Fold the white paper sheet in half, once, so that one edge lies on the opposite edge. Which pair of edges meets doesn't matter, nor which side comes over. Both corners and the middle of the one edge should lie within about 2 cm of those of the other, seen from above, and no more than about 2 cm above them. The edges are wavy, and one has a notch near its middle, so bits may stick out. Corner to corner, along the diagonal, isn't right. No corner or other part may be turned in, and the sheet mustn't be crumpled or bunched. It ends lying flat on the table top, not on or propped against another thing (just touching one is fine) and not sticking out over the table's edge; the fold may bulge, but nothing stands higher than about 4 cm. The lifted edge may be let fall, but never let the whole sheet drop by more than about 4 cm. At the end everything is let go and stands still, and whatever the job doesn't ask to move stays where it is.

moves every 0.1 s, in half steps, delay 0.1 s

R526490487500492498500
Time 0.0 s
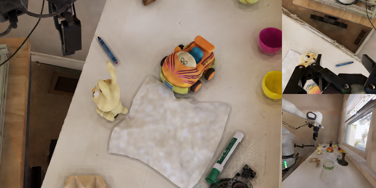C559 R464640364485599502465492593088e355565357

R550482472501484496500
R557478469501482496500
R576478457501480496489
R587480451499476496489
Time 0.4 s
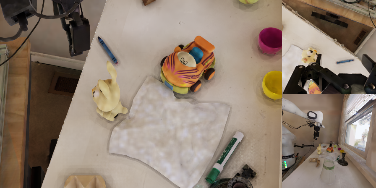C559 R468638362486599503460492591087e358564357

R596480448499472496492
R600486447499470496491
R604492446499470496491
R604496444499470494491
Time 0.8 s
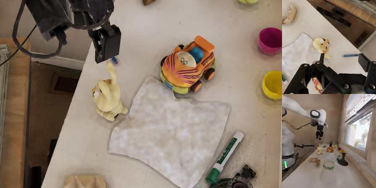C559 R480636355489599502449492586073e368561356

R585498454497476496500
R585500454497476496489
R587502453497474494489
R596504450497470494492
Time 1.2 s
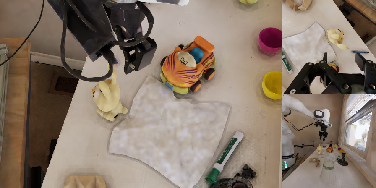C559 R491637349491600502439493579060e378558356

R581504454497476494500
R583512454497476496488
R585518454499474496488
R592524450499472494491
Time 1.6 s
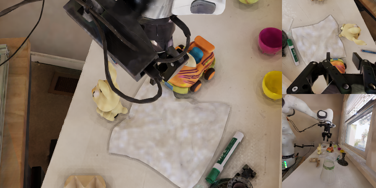C559 R502638343493600501430495571049e388557356

R578520461499478496500
R579530465501478496490
R580538469503478495489
R585546466503476493492
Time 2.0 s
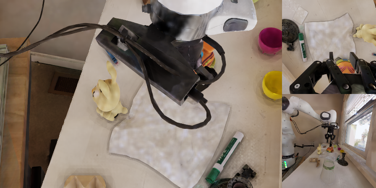C559 R512642337495600499422497563037e398557357

R572540470503482495500
R568548473503482495495
R565552476503484495495
R561552477503484495500
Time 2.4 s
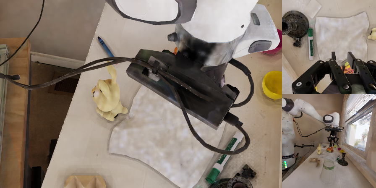C559 R521650333496600499417498555030e408559358

R554550476503486495500
R541532482503490495500
R536528483503492495500
R530522486503494495500
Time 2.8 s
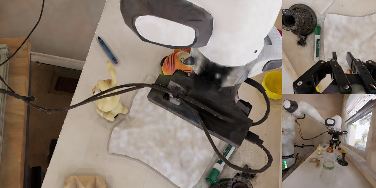C559 R526657330497600499413498550028e415560359

R526522489503494495500
R524522489503494495500
R523520490503496495500
R523518490503496495500
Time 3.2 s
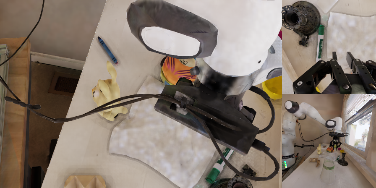C559 R528661329498600499412499548028e418561359

R521516490
R521516490
R519512492
R517508493
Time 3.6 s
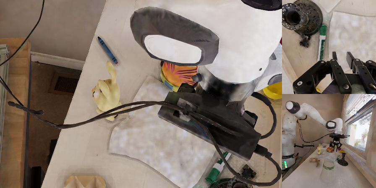C559 R529663329498600499412499547028e420562359

R515504493
R515500495
R513500495
R511500494
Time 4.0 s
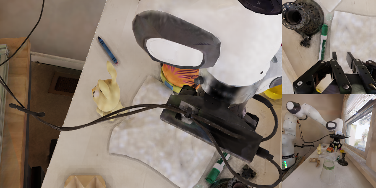C559 R530664328499600500412499547028e421562359

R508500497
R504500497
hold
hold
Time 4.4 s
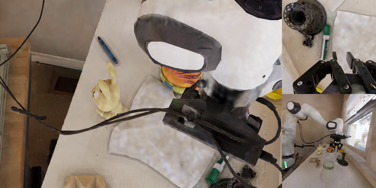C559 R532664327500600500411500546028e421563359

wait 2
R500514502500498500492
R502528502500500500492
R502542502500500500495
R502550502
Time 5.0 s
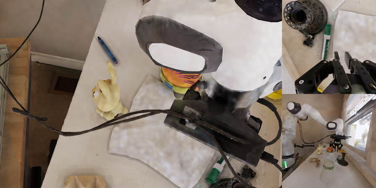C559 R532665327500600500411500546020e422563359

R500552502
R498546502
R496538503
R494524503
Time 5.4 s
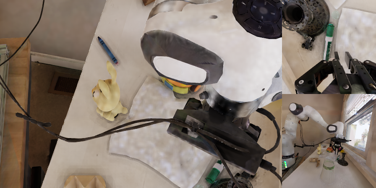C559 R534672327500600500411500546021e426565360

R494518503
R495516505
R495520505
R495522505
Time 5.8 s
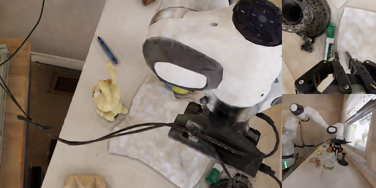C559 R534675327500600500411500546021e427565360

R493524505500502500500
R493518505
R493512505
R493506507
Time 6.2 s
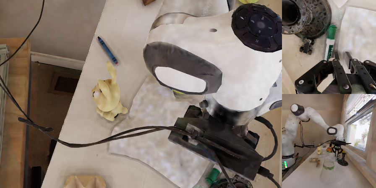C559 R534678327500600500411500547021e429566360

R493502507
R493502507
R493502507
R493500507
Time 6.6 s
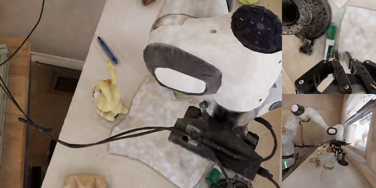C559 R534678327500600500411500547021e429566360

R493498505
R493498505
R493498505
R494498503
